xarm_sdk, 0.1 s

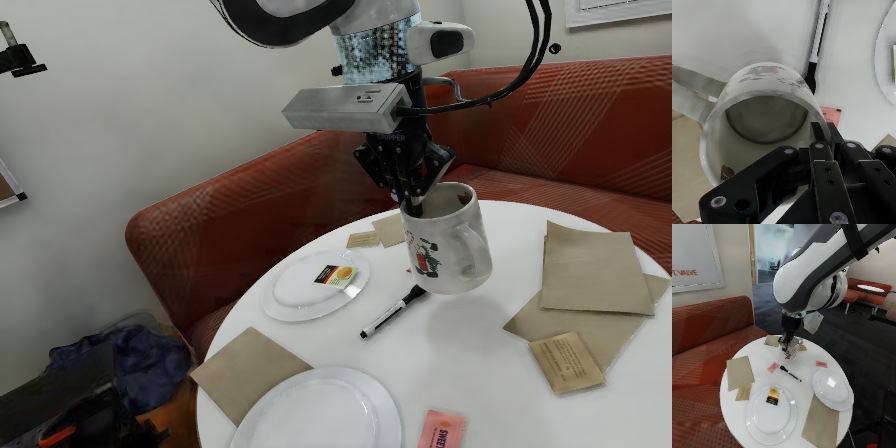R 624 -42 133, 0 7 -100, -24 97 7, 7. Camera 366 -423 367, 34 83 -44, 82 -49 -29
arm.set_servo_cartesian([624.1, -42.0, 133.3, 176.0, 1.2, -165.9])
arm.set_gripper_position(63)

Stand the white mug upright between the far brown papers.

arm.set_servo_cartesian([659.2, -21.7, 134.4, 177.1, 0.0, -169.2])
arm.set_gripper_position(0)
